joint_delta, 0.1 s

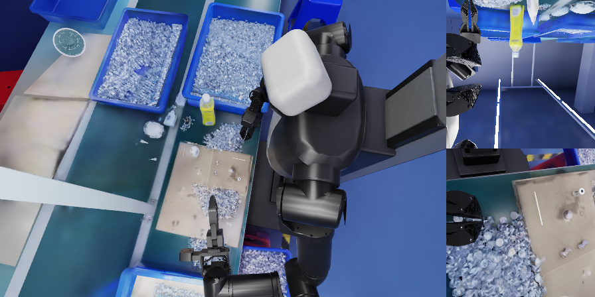R joints 29 -38 33 -144 40 57 56, 163 -99 7, 11 42 -90, 97 -26 -1, 3. L joints 19 36 24 -97 63 89 -81, 246 231 214, 26 -94 23, -1 24 97, 27. Camera 192 299 1047, 6 -30 -95, -98 -19 0

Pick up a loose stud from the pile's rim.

R499500501504502504500497 L500500500500500500500501
